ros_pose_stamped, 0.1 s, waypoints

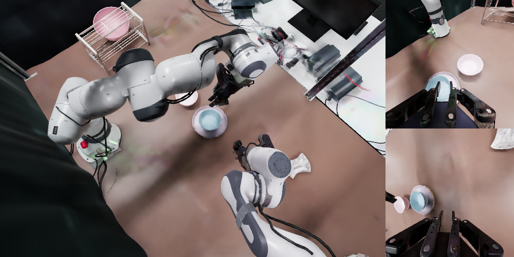R 405 21 148, 7 30 -95, -25 -92 -31, 26. L 494 284 139, -62 21 -76, 55 80 -23, 30. Camera 139 4 1053, 21 24 -95, 76 -64 0
right_pose: {position: {x: 0.4049, y: 0.0208, z: 0.1480}, orientation: {x: -0.980, y: 0.128, z: -0.016, w: 0.154}}
right_gripper: {position: 0.0264}
left_pose: {position: {x: 0.4943, y: 0.2838, z: 0.1388}, orientation: {x: -0.314, y: -0.882, z: 0.007, w: 0.350}}
left_gripper: {position: 0.0298}

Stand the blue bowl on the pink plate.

right_pose: {position: {x: 0.4057, y: 0.0214, z: 0.1476}, orientation: {x: -0.979, y: 0.128, z: -0.020, w: 0.157}}
right_gripper: {position: 0.0255}
left_pose: {position: {x: 0.4950, y: 0.2840, z: 0.1413}, orientation: {x: -0.319, y: -0.882, z: 0.004, w: 0.347}}
left_gripper: {position: 0.0294}
